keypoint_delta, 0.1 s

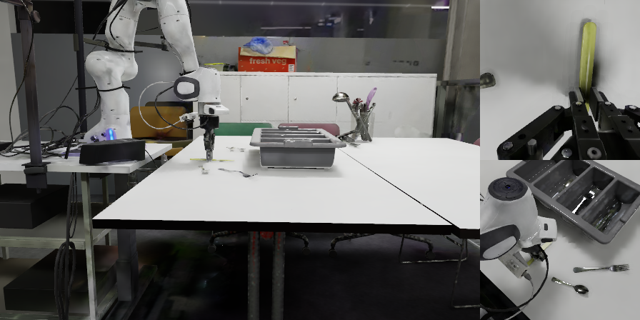R -119 250 1385, -1 100 -1, 7 1 100, 13. Camera 266, 0 18 98, 100 0 0

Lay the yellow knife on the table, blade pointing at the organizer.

R503500497502500516500499490
